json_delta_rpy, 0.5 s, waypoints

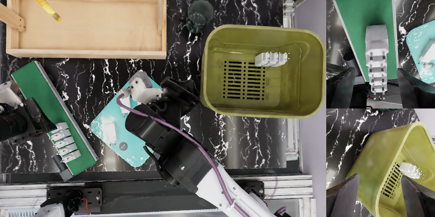R 376 -71 230, 81 -14 -58, 41 -57 71, 56. L 267 341 156, 12 1 -99, 38 -93 4, 56. Camera 313 0 741, 1 -4 -100, -2 -100 4

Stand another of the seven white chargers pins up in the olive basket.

{"right": {"position": {"x": -81.9, "y": 163.2, "z": -81.5}, "rotation": {"roll": 34.0, "pitch": -17.7, "yaw": -13.8}}}
